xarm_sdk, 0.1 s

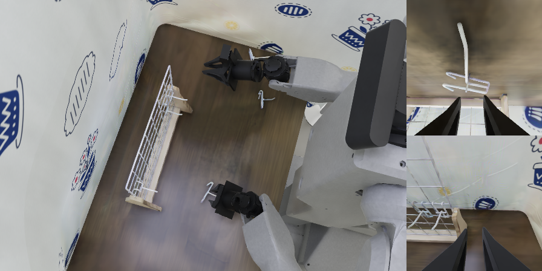R 444 -223 271, 93 6 -38, 4 -100 -4, 20. L 328 105 57, 57 -6 -82, 7 100 -2, 29. Camera 311 264 1431, 7 -24 -97, -96 -28 0
right.set_servo_cartesian([444.4, -222.8, 270.7, -173.7, -67.8, -3.3])
right.set_gripper_position(188)
left.set_servo_cartesian([328.2, 104.7, 57.3, -178.4, 35.1, 176.9])
left.set_gripper_position(276)

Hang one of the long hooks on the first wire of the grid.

right.set_servo_cartesian([444.4, -222.6, 270.6, -173.6, -67.8, -3.4])
left.set_servo_cartesian([324.2, 104.5, 47.4, -180.0, 35.3, 176.2])
left.set_gripper_position(284)
